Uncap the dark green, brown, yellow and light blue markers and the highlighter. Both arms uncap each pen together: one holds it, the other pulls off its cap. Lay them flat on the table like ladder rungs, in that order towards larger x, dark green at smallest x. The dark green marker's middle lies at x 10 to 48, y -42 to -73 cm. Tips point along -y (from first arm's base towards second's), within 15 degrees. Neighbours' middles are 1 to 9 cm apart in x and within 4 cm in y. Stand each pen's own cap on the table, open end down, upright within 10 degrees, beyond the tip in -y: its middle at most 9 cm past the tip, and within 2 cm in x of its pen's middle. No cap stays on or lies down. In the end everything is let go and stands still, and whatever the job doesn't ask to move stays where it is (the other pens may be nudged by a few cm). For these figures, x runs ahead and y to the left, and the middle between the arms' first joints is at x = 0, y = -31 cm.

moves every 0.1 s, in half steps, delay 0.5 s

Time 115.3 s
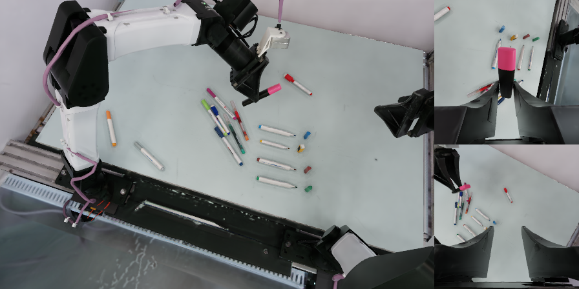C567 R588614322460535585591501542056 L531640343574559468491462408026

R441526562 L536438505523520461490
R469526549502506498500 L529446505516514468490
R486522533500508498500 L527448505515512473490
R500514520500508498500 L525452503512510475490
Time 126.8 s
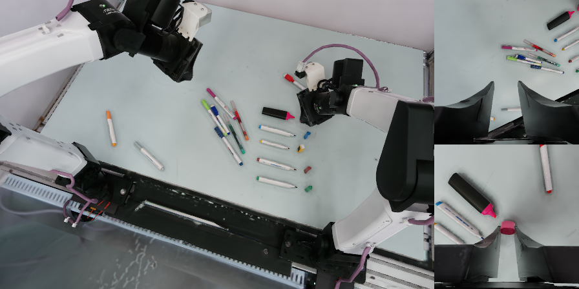C567 R569672346475584549588499547026 L484631356546577545569501428045

R497508494
R499502496496500499524
R499494496496500499524
R499490496496500499523
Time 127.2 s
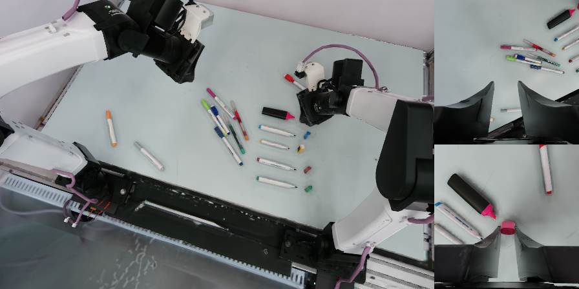C567 R569673346475584549588499547026 L484633356546578543569500427045

R502476500
R507462505
R508448509
R509410513506502499500
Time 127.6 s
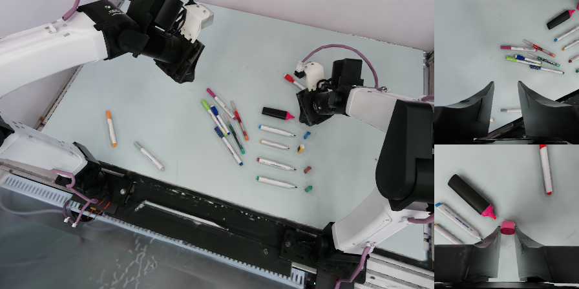C567 R569673346475584548588499548036 L484632356546578543569500427045

R507372517508502499500
R511358516510504498500
R514360510512508498500
R541386472506526497500
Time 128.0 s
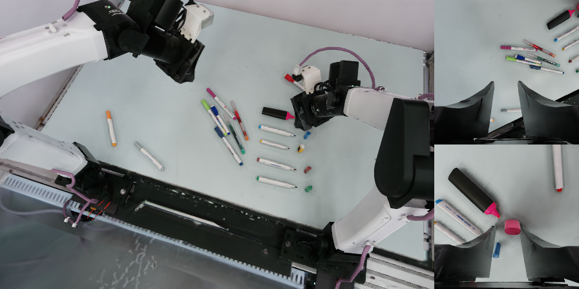C567 R568675344474586545587501548049 L484632356546578543569500427045

R565410437500546498500
R602408405500574498500
R630406384500594498500
R642406369500604498500
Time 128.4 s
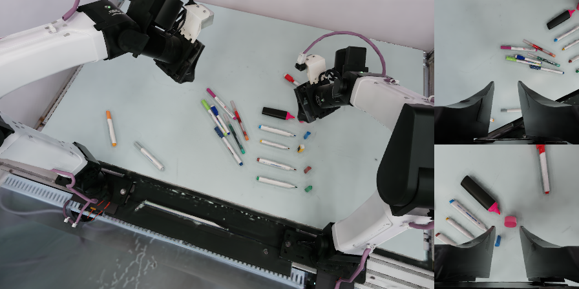C567 R568664346474585546587501549049 L484632356546578543569500427045

R642410367500608500500
R637418362500610500500
R632424357500610502500
R622428361500604502500
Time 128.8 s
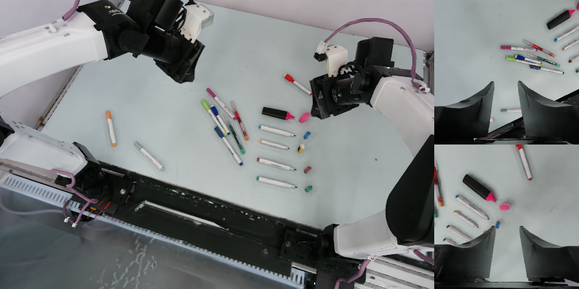C567 R573653341480585550593500537049 L484632356546578543569500427045

R613426368502600500500
R582434405504576497500
R555440437507554495500
R528452464507530495500
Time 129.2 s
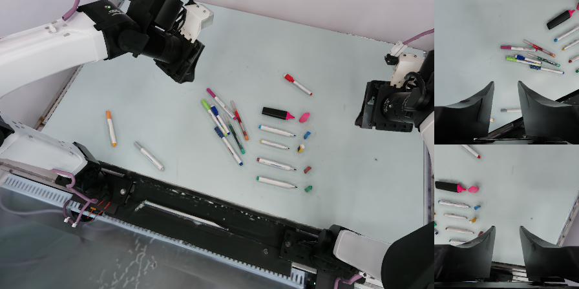C567 R598639321511583555598499482049 L484632356546578543569500427045

R514460479505518495500
R513460485507514493500
R512460490507512493500
R512462490506510491500
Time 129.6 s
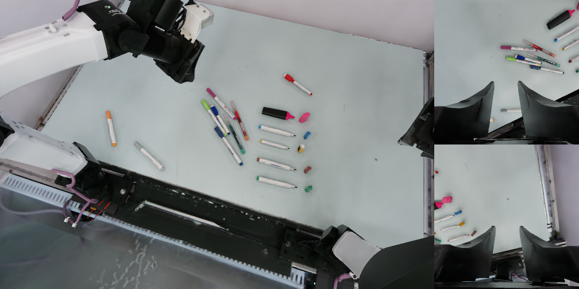C567 R614633304531584544581500442049 L484632356546578543569500427045

R512462490506510491500
R511464492506510491500
R507474493505506493500
R503490495
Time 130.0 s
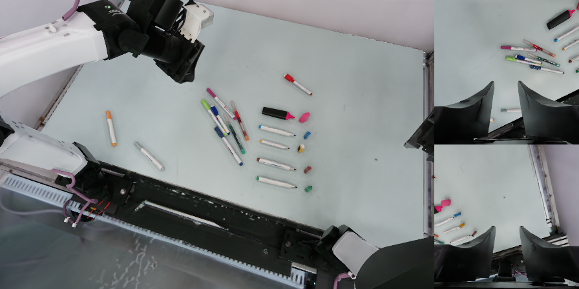C567 R615632302533585542578501437049 L484632356546578543569500427045

R502502498
R500506500
R500506502
R500506502
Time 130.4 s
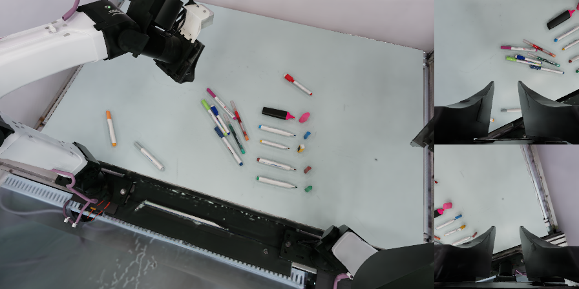C567 R616628301537582543576500434049 L484632356546578543569500427045

R500506502
R500506502
R500506502
R500506502
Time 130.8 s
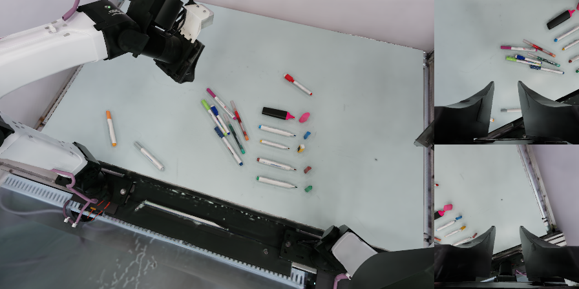C567 R616627300538582543575500433049 L484632356546578543569500427045

R500504502
hold
hold
hold
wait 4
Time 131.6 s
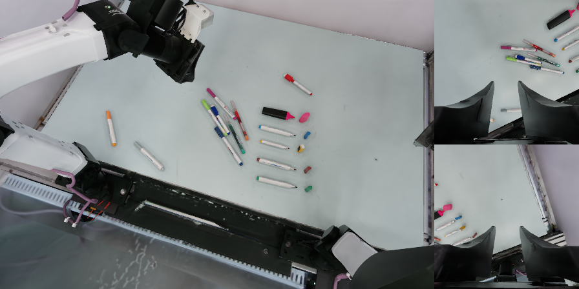C567 R616627300538582542575500433049 L484632356546578543569500427045

hold
hold
hold
hold
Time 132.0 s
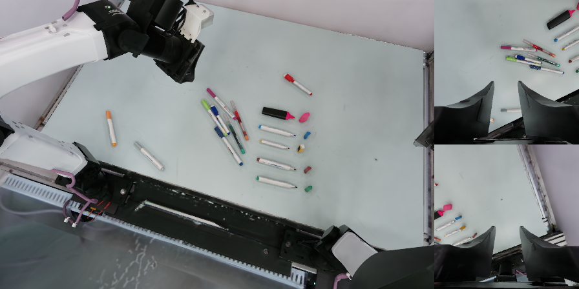C567 R616627300538582542575500433049 L484632356546578543569500427045

hold
hold
hold
hold
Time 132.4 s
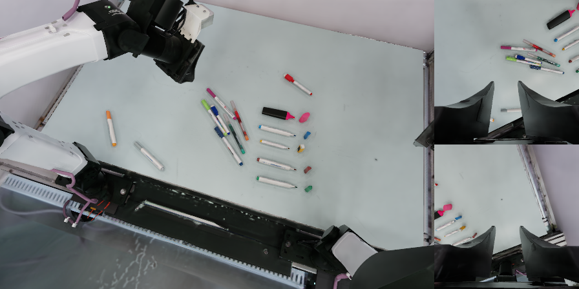C567 R616627300538582542575500433049 L484633356546578543569500428045

done
